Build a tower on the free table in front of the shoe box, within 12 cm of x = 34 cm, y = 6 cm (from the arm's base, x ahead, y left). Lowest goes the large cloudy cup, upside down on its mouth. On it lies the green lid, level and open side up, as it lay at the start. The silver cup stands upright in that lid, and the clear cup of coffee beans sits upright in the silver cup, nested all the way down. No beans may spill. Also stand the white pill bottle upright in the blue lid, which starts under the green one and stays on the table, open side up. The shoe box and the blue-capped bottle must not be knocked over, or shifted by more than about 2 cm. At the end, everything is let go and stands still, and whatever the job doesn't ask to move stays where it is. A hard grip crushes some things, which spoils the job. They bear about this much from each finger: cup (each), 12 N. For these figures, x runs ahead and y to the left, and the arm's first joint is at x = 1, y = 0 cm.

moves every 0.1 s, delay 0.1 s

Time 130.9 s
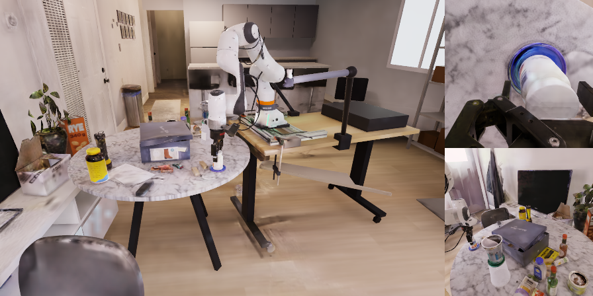C522 R489639561500600500474500403078e520488634

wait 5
R501491501
R501482501
R501465501
R502451502
R502438503
R501430503
R497431502502498498500
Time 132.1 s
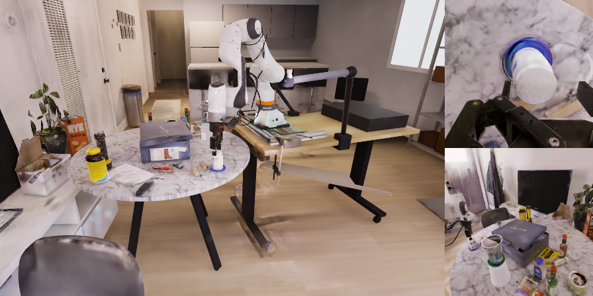C522 R488627559498600498472498404078e524482637

R495434500502498498500
R495448500502498497500
R496459498502497497500
R499475498501497496500
R501487499501497496500
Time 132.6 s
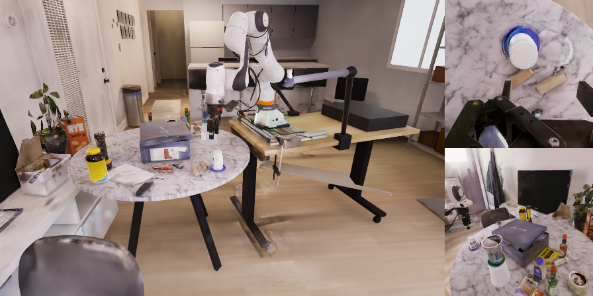C522 R485606557496600499472498404078e533474644

R502495500501498495500
R503498500501498495500
R502498500501498496500
R502497499500497496500
R501498498500498496500
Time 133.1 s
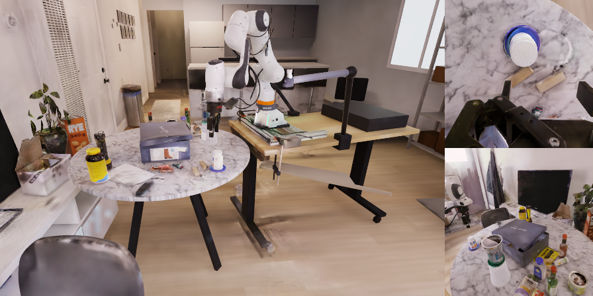C522 R485604558497600500473499404078e534473645

R501498498500498497500
R500500498
R500502498
R501503499
R500503499
